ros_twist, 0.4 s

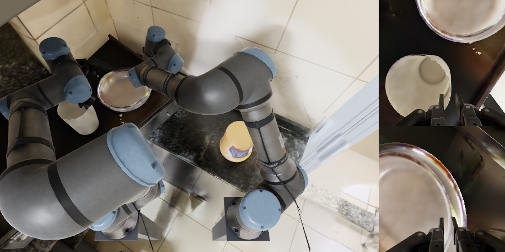R 636 192 261, -1 30 -95, 0 -95 -30, 14. L 405 401 397, 4 15 -99, -26 -95 -16, 22. Camera -109 -37 1134, 49 1 -87, 0 -100 -1

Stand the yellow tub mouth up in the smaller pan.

right_twist: {linear: {x: 0.001, y: -0.007, z: 0.026}, angular: {x: 0.00, y: 0.00, z: 0.00}}
right_gripper: {position: 0.015}
left_twist: {linear: {x: 0.000, y: 0.000, z: 0.000}, angular: {x: 0.00, y: 0.00, z: 0.00}}
left_gripper: {position: 0.022}
